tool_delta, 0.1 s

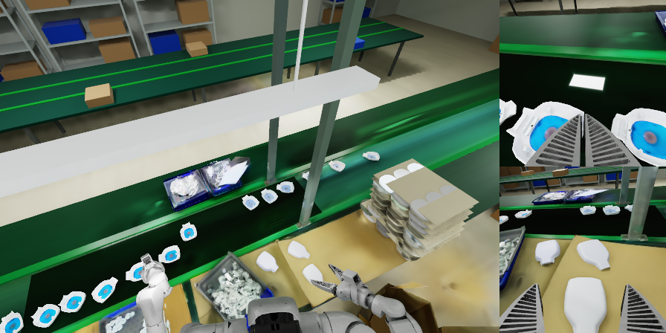R 322 1178 416, -54 57 62, 80 11 59, 119. L -558 1232 492, -53 67 52, 76 11 64, 3. Camera 1300, -1 72 70, 100 2 0

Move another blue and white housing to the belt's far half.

R500500500500500500501 L503533496490502510497
